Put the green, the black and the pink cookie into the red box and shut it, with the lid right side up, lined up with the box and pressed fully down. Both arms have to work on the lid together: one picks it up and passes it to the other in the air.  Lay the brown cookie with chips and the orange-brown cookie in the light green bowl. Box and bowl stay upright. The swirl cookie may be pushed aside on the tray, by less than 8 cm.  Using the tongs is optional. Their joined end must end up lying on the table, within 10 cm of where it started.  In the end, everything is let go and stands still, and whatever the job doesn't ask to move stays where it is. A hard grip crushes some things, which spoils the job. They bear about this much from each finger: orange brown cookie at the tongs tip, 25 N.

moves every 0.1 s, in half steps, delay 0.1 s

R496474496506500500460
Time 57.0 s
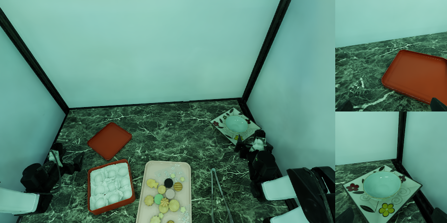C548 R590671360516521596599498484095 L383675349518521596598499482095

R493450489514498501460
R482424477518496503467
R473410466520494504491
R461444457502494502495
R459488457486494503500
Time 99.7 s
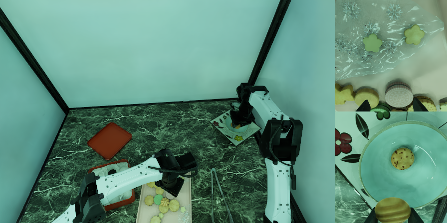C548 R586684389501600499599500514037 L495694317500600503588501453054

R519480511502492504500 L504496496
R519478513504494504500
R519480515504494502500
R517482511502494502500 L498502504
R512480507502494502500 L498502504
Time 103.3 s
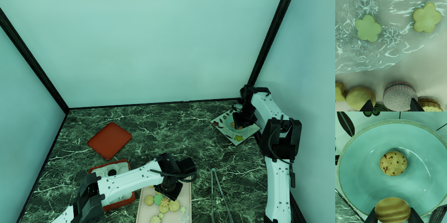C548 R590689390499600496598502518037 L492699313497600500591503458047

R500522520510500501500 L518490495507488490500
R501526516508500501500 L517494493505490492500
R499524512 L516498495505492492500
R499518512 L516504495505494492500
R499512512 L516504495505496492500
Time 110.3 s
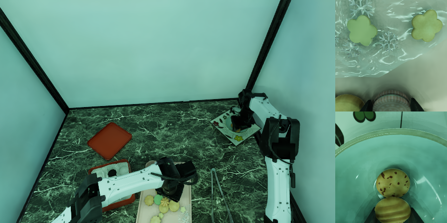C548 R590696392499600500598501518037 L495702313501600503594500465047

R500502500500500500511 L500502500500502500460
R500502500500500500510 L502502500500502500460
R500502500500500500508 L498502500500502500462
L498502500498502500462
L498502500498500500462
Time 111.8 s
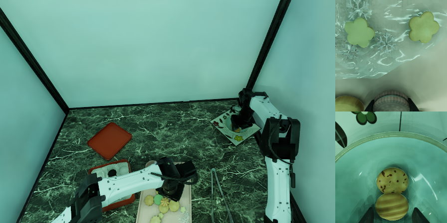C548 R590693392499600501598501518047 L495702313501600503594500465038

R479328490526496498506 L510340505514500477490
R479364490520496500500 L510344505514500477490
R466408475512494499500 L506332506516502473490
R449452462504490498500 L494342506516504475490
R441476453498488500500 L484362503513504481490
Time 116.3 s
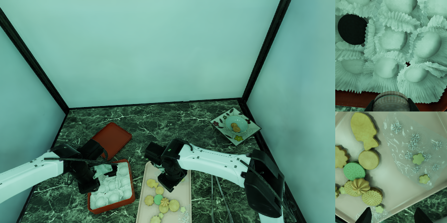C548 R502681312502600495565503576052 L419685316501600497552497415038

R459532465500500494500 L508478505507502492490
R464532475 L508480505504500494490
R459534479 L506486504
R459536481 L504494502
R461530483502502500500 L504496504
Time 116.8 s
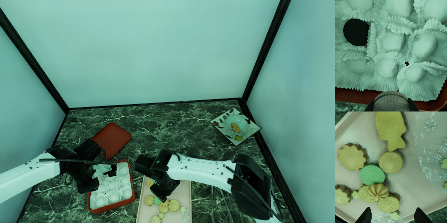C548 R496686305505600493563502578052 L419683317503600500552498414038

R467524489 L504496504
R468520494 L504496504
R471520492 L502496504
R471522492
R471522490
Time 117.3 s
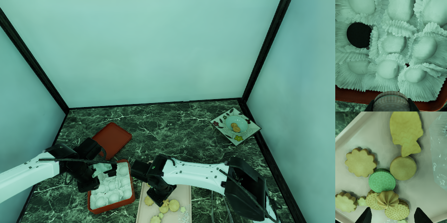C548 R493689303505600493562502578052 L420682318504600501552499414038

R473522492
R476518494
R480514496
R482510499
R484510501
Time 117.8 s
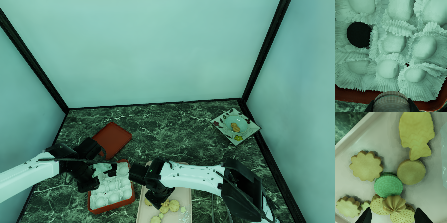C548 R492691302505600494562502578052 L420682317504600501552498414038

R484510499
R488510499
R494508500
hold
R500498504
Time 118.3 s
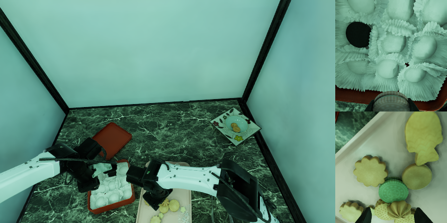C548 R490692301505600493563502577052 L420682317504600500552498414038

R500498504
hold
hold
hold
R500504500500502500495 L502510502
R500508500500506500495 L502520506498500504490
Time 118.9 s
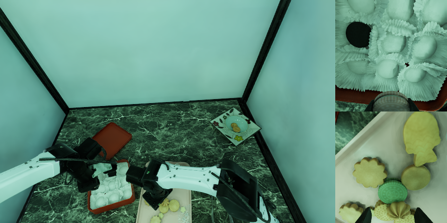C548 R490692301505600494564501577052 L420682317504600500552498414038

R498516498500512500500 L501540508
R500526498500516498500 L501556508498500506490
R502526496498512498500 L501546510
R504526496498508496500 L498548504
R506524494 L494546500
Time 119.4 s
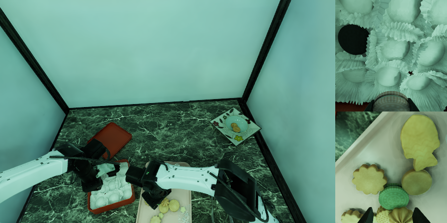C548 R488694302504600494568502573048 L420688319502600497552497415038

R508522495 L494548498
R508520495 L494542496
R511522493 L494538498
R513524493 L494532498
R515526493 L492530497
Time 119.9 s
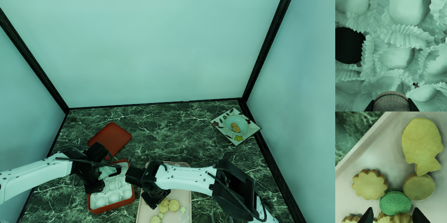C548 R487695302503600495569502572048 L421694319502600498552497415038

R517528491 L492524493
R517530491 L492518493
R519530491 L492514493
R517528491 L491514491
R517526491 L491514491
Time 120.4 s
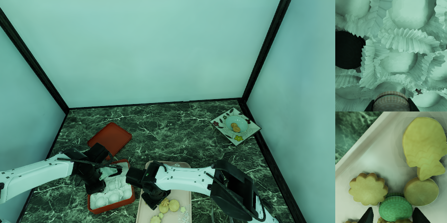C548 R488697302503600495569502572048 L421696319503600498552497414038

R515522493 L491512491
R517520493 L494506496
R517520491
R519518491
R519518491498500494500
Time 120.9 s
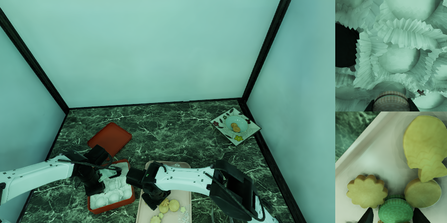C548 R488698302503600495569502572048 L419697318501600498552498415038

R519518491498500494500
R517516491498500494500
R517516493498500494500
R517516493496500494500
R517516491496500494500
R517516491496500494500
R517516491498500494500
R517516493498500494500
R517516491496500494500
R517516491496500494500
R512504495496500494500
R508490497498500494500
R511486493498500494500
R515480489498500494500
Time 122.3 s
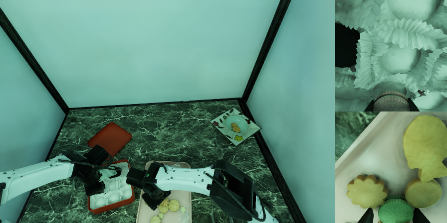C548 R488698302503600495570502572048 L419697318501600498552498415038

R515484491
R513486493
R513486493
R513486493
R511486493
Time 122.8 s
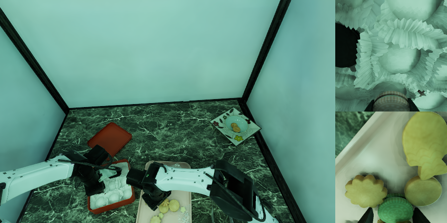C548 R488698302503600495570502572048 L419697318501600498552498415038

R513486493
R510486495
R506486496
R502488498
R498488502
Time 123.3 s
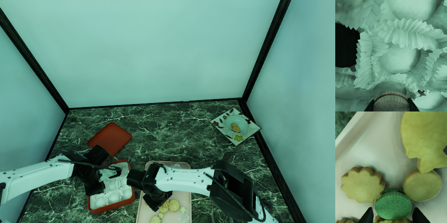C548 R490698301507600494570500572048 L419697318501600498552498415038

R494488502
R494488502
R494488504
R494488504
R494490502
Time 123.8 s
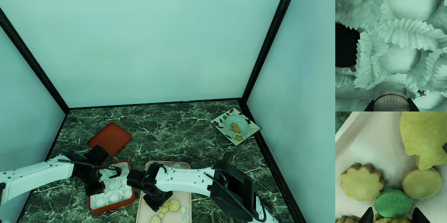C548 R490698300507600494570500572048 L419697318501600498552498415038

R496496502
R496498502
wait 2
R498502502
R498504502
R498510502
R498514502
R498518502
R498522502
R498526502
R500530500
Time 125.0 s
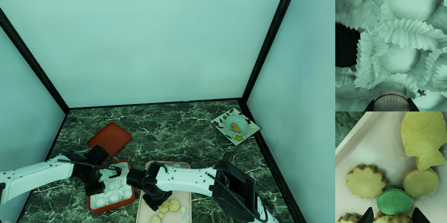C548 R489696301505600494570501572048 L419697318501600498552498415038

R502532500
R506534498
R508534499
R510534497
R512534497496500494500
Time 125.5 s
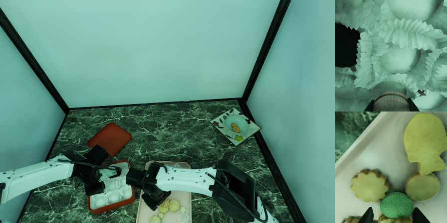C548 R488697301502600495570502572048 L419697318501600498552498415038

R512534497496500494500
R514534497496500494500
R512532497496500494500
R510526497496500494500
R510524497496500494500
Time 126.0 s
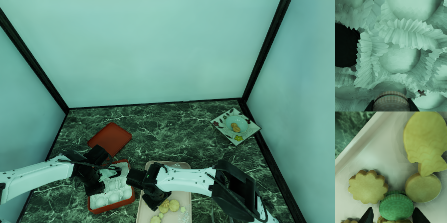C548 R488697301503600495570502572048 L419697318501600498552498415038

R512524495496500494500
R512524495496500494500
R510522495496500494500
hold
hold
hold
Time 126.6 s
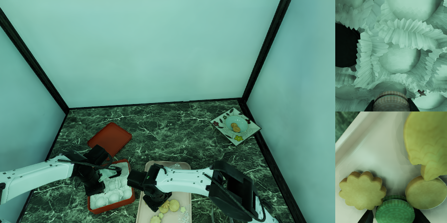C548 R489700301504600495570501572048 L419697318501600498552498415038

R502502498500500498460 L500500500500500500514
R502502498500498498460 L500500500500500500511
R502502498500500498463 L500500500500500500510
R502502500500500498463
R502502500500500498463
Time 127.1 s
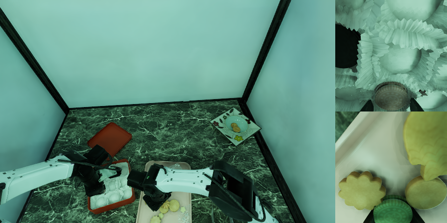C548 R489700301504600495570501572038 L419697318501600498552498415046

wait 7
R502498500 L500490500
R502496500 L500478502
R504484500 L500450504
R504474500 L502424506
R504452500 L498412528502498498483
R506428500 L491412543504494496483
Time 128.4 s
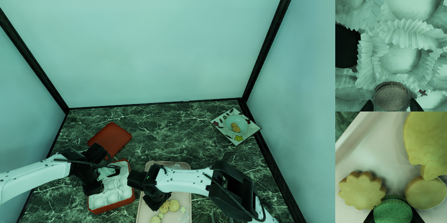C548 R489700301505600495570501572038 L420691319501600499552498415044

R494406504502496502490 L475438560502488496489
R475388508505494510490 L467464570502488496500
R467386510507492515490 L469482570500490496500
R500500500500500500490 L500500500500500500500
R500500500500500500490 L500500500500500500500
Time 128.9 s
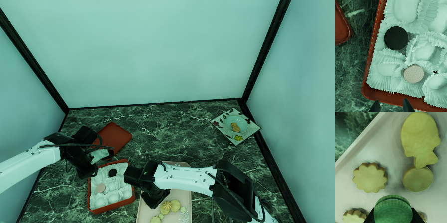C548 R488693301506600494569500572038 L414681330505600504561500421030

R504506498 L505498490
R486480505502500506490 L501494508
R479460508505500512490 L503496510
R477458508505500512490 L503496510
R477458508505500512490 L503496510
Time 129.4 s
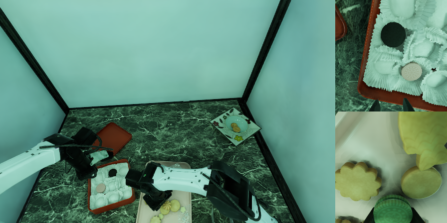C548 R491698300512599492569497572038 L414681328504600502560499420030

R477458508505500512490 L501496510
R479458506505500512490 L501496510
R481462507503500512490 L503496510
R488466503503500508490 L503498508
R490472503501500508490 L502500506
R494482502
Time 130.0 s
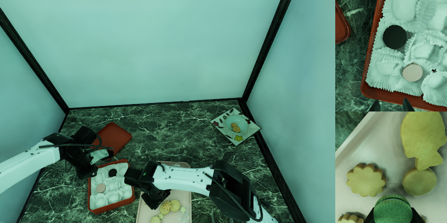C548 R488695301507600494569499572038 L414680329505600504560500420030

R502494498 L500504500
R506504498
R508508499
R506508498
R506508498
R496500502502496500490 L493500514502498500500
R484492505504494502490 L490500527502496498500
R459476511507486509490 L480498555504490496500
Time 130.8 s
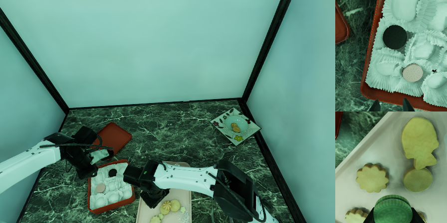C548 R487692302505600494569501572038 L414681330505600503560500420030

R435460517511480517490 L474496576506488494500
R433464517511478517490 L476496572507490492500
R435474515511476513490 L478496573507492492500
R437484515511474509490 L478496573505494490500
R428484519513472511490 L478496583505492490500
